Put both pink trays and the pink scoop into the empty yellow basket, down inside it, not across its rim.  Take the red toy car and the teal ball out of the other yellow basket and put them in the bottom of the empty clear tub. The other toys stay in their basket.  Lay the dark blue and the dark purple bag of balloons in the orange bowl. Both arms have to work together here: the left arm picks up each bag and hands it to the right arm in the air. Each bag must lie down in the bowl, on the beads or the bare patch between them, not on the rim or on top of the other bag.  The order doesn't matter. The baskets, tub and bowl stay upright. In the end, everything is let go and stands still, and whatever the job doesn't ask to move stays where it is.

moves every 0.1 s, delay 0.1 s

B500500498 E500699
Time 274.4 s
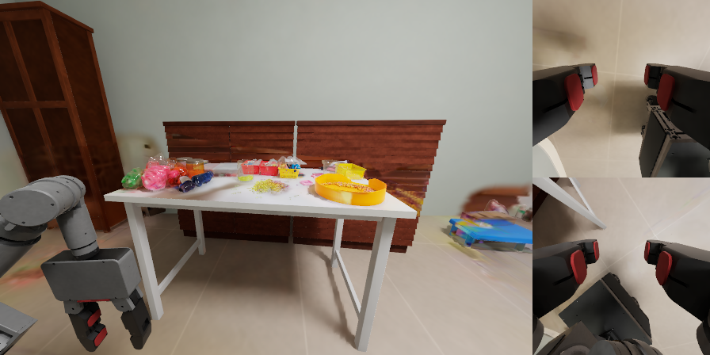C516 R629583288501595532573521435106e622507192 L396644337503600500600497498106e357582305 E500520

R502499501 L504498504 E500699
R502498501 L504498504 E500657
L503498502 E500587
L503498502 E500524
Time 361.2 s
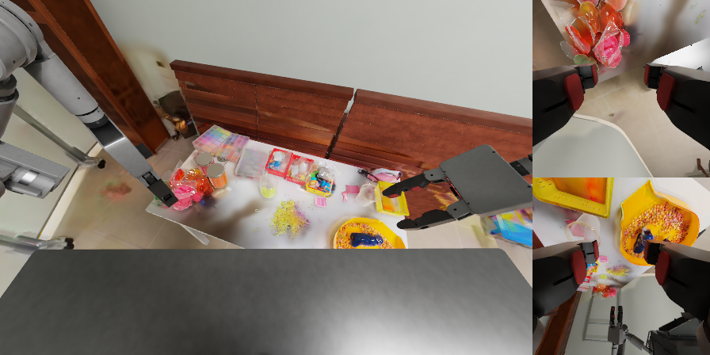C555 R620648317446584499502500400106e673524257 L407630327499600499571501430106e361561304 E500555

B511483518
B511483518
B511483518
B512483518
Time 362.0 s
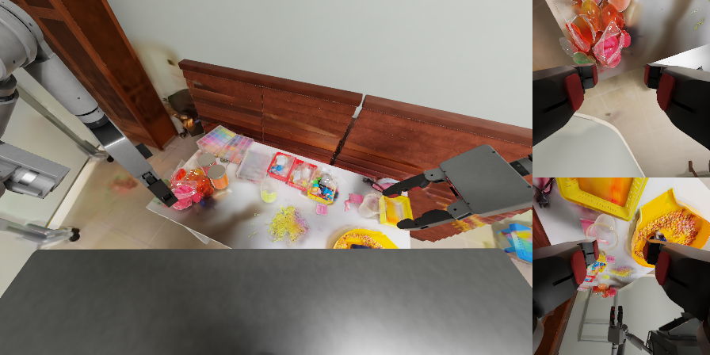C555 R624644320446584499502500400106e676520260 L411626329499600499571501430106e364557306 E500555

B512484519
B512484518
B511483518
B511483518
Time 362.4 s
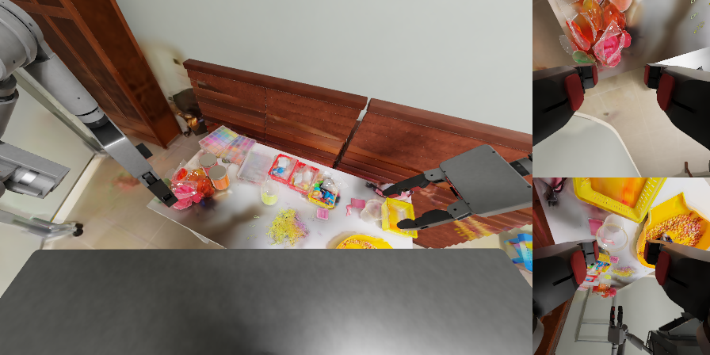C556 R621649313446584500501500400106e673526253 L409632325499600499570501429106e362562302 E500555

B511483518
B511483518
B512483518
B512483518
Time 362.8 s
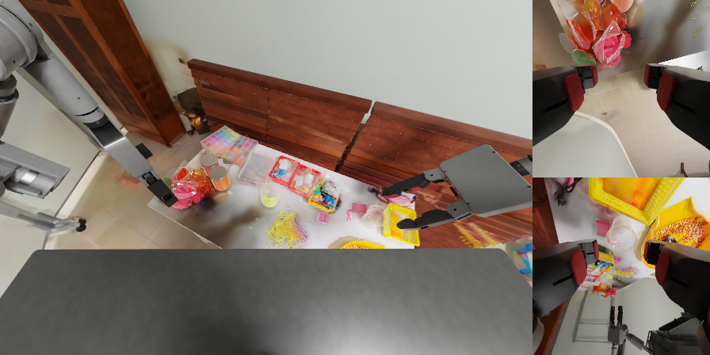C555 R623648315446584499501500400106e675525255 L410631326499600499570501429106e364561303 E500555

B512483518
B509487514
B506491509
B503495505
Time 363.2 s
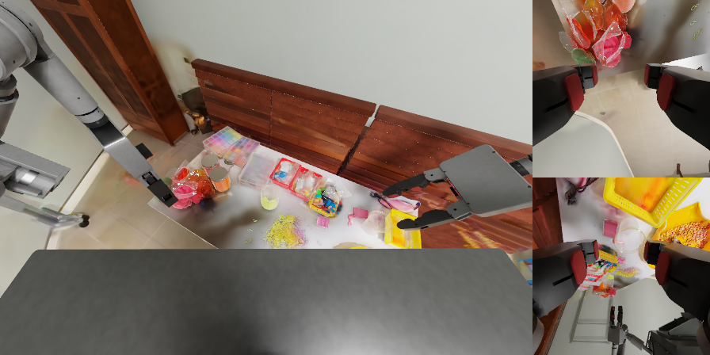C555 R626648319446584499501500400106e678524258 L413630330499600499571501429106e366561307 E500555

hold
hold
hold
hold
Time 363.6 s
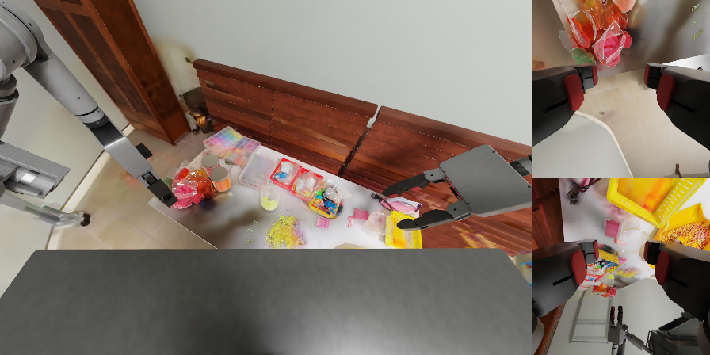C555 R626648318446584500501500400106e678524258 L413630330499600499570501429106e366561307 E497555

E340515
E340515
E382507
E454501
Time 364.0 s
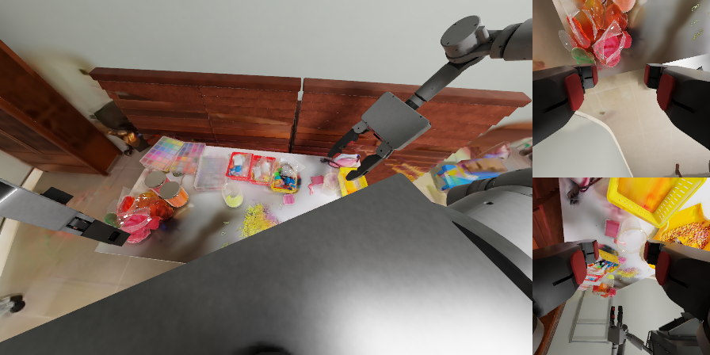C558 R581646355450584479539500408106e652523319 L380629283499600499592501462106e346559244 E476558

E492501
hold
hold
R497501501497509495500
R493502502494518489500
